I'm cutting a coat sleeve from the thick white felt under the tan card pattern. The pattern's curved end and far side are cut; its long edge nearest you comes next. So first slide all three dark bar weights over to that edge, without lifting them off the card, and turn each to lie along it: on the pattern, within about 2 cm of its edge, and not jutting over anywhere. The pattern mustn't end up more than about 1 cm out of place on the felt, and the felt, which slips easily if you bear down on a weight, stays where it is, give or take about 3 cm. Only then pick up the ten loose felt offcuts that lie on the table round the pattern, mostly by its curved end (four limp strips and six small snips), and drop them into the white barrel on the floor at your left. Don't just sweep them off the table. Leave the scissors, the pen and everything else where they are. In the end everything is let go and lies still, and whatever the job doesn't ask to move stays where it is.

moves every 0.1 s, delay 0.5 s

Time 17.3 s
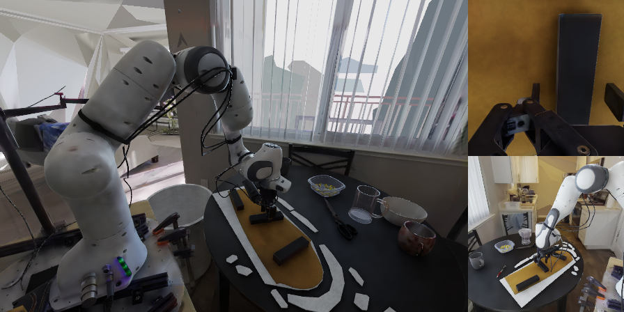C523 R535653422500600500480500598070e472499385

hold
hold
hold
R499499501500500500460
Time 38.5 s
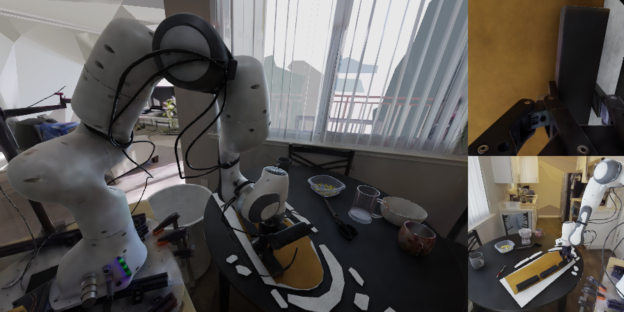C523 R527655373499600499411498455037e478492347

R504500500
R503500500
hold
hold
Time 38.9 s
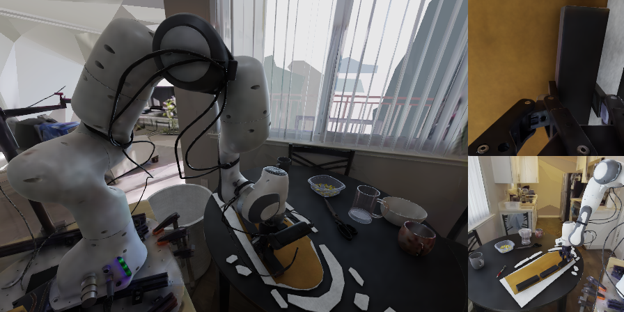C523 R527655374499600500411499454037e478492347

hold
hold
hold
R499500500500500500532
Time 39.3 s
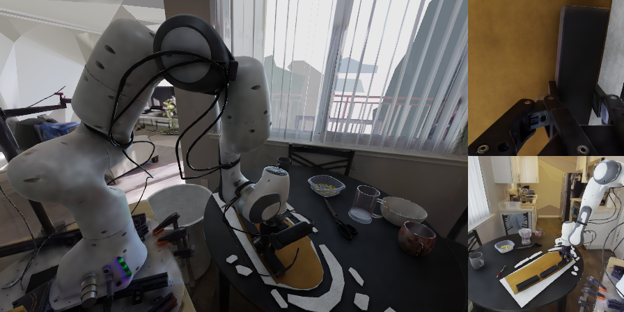C523 R528655374500600500411500455037e478493347

R499500500500500500532
R499500500500500500532
R496502499500500501525
R491503499499500502515
R491503499499500502505
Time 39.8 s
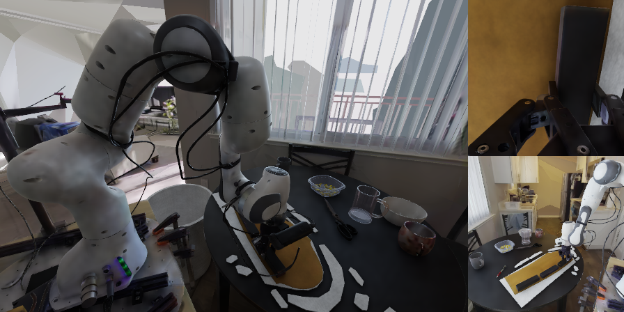C523 R529655374500600500411500455037e479493347

R491503499
R492503499
R494502499
R497501499
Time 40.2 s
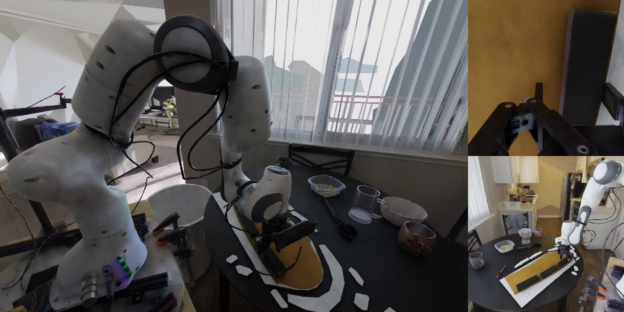C523 R531654374501600500411502455067e479493347

hold
hold
hold
R501491499500500500477
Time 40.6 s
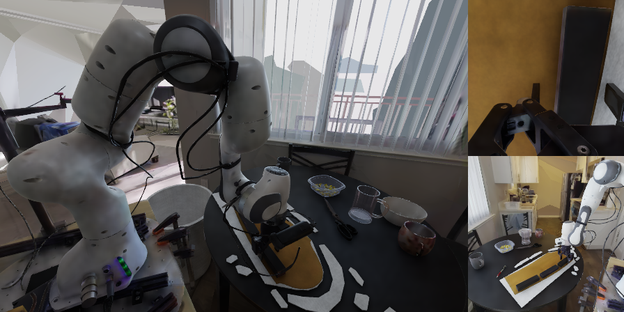C523 R529655374500600500411500455070e479493347

R502482499500500500477
R505466495500511500480
R508452490500522499491
R513452481500534499500
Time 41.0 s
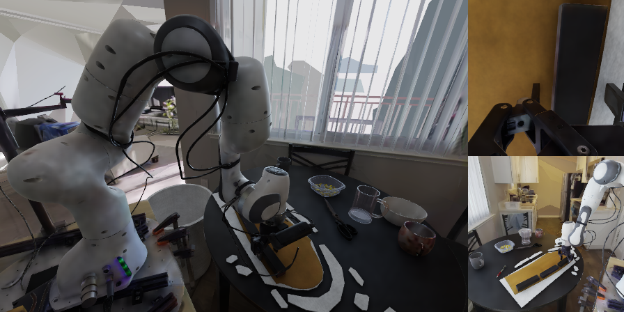C523 R528655374500600500411500455070e478493347

R515459473499542499500
R518471469499546500500
R519482467500548500500
R522491466500549500500
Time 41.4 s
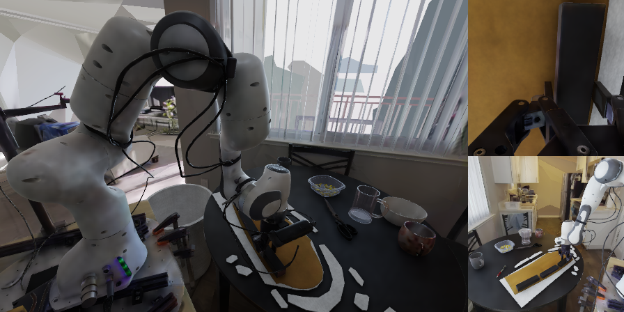C523 R529652374499600500408499460046e477491347

R526496464500549500500
R528498465499549500500
R530499466499549500500
R531502468499549500500
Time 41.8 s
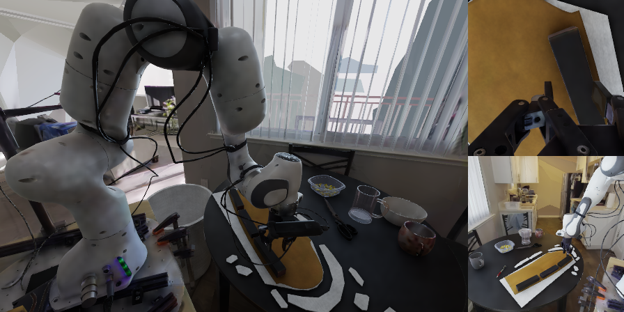C523 R535641368500600500400500502046e471484345

R531504469500549500500
R532506468500549500500
R532507467500549500500
R533507466499549501500
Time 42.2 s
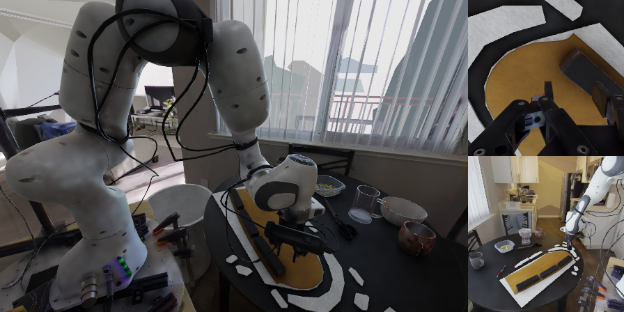C523 R541639358500600500414500551046e471484345

R533507466499550501500
R533508467499550501500
R533510467499549500500
R532512466499547500500
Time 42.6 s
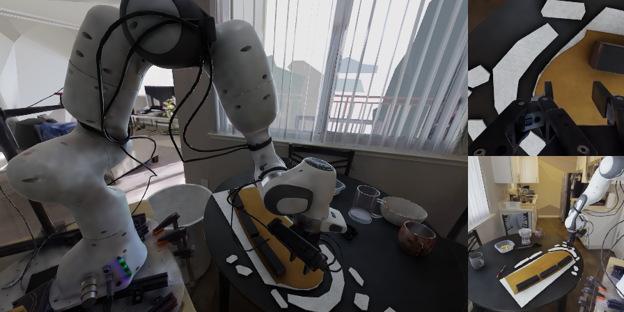C523 R548638349500600501450500587046e472486345

R532515465499546501500
R533523463499536501500
R535530461499527501500
R529536468499516500500
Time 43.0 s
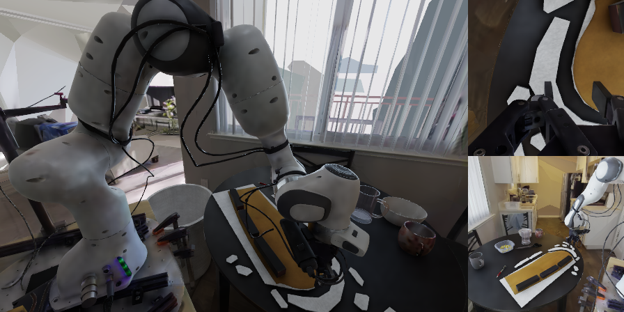C523 R556638340500600501500499600046e476489346

R522540475499509500500
R514538483500504501500
R510533488
R509525490
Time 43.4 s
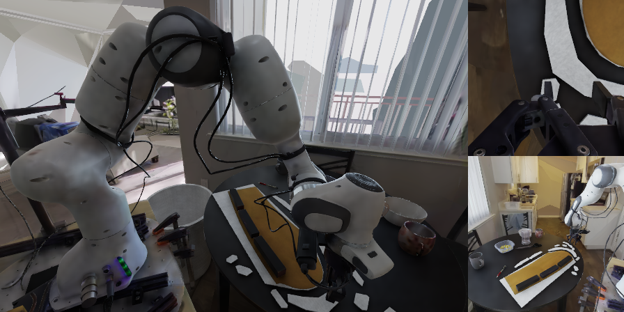C523 R564640332500600501542499591046e480495346

R508520491
R508516492
R507515492
R506512492
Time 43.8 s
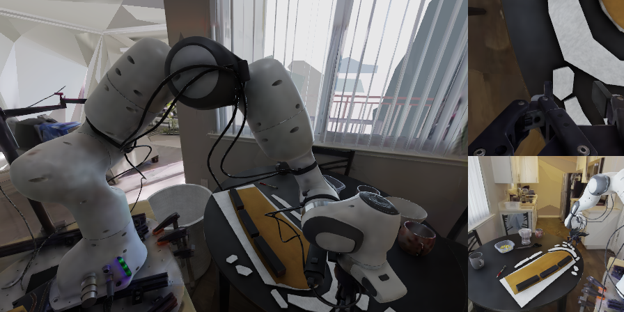C523 R568649327499600500551500586046e485503345

R505510492
R505508492
R505507492
R505507492
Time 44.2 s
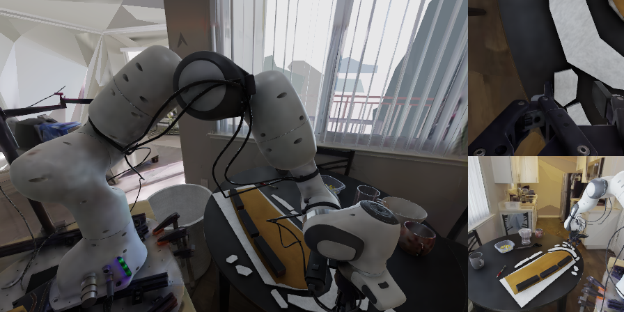C523 R569653326498600500551501586046e488508345

R505507492
R505507493
R504505496
R503503499
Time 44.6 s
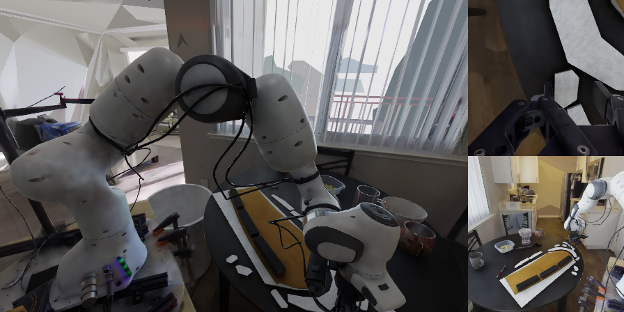C523 R569654326498600500551501586046e488509345

R502501501
hold
hold
hold
